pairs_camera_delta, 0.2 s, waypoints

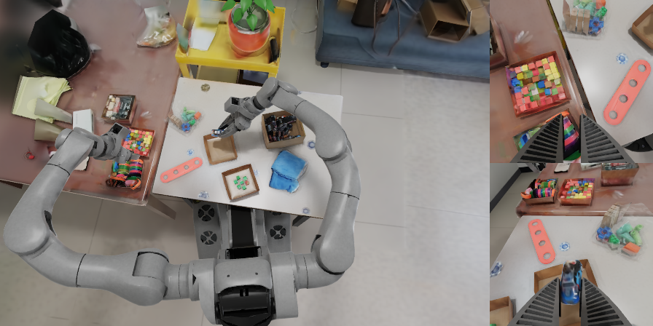R -100 -133 1311, -62 38 68, -4 -89 46, 29. L -453 -34 1256, 13 9 99, 88 44 -15, 23. Camera 1329, -1 -31 -95

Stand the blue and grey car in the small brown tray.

R: position x=+0 y=+1 z=+2 rotation rx=+0.0 ry=+0.1 rz=+0.1 grip=-4 | L: position x=+0 y=+0 z=+0
